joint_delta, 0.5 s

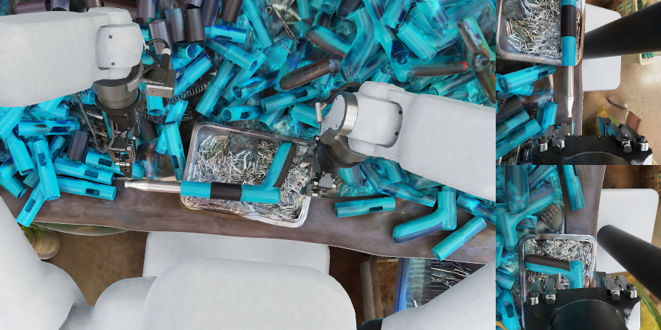R joints 74 54 -125 124 -103 24 31, 277 -113 157, -17 25 -95, -99 -2 17, 50. L joints 109 70 -47 -108 -76 23 56, 272 196 154, -47 0 -88, -88 -3 47, 36. Camera 115 -30 1260, 16 1 -99, 9 -100 0

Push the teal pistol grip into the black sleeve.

done
